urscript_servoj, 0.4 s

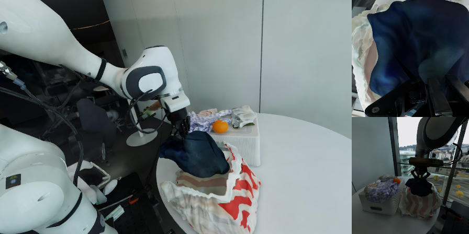R joints 12 -23 -6 -155 -6 137 66, 405 39 241, 9 -1 -100, 83 56 7, 10. Camera 205 -387 557, 36 84 -40, 86 -46 -20
servoj([0.2076, -0.4065, -0.1077, -2.6983, -0.0962, 2.3881, 1.1443])
rq_move(226)

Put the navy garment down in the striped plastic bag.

servoj([0.1832, -0.1430, -0.1168, -2.7494, -0.1288, 2.7129, 1.1562])
rq_move(255)
